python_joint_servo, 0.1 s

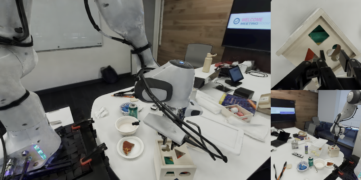R joints -23 25 -5 -135 10 161 -53, 448 -242 188, 3 1 -100, -27 96 0, 32. Camera 133 -493 636, 46 76 -46, 85 -52 0
arm.servo_j([-0.397, 0.431, -0.090, -2.358, 0.169, 2.805, -0.933])
arm.gripper.move(0.032)

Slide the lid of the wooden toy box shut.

arm.servo_j([-0.352, 0.332, -0.140, -2.356, 0.111, 2.684, -0.882])
arm.gripper.move(0.073)
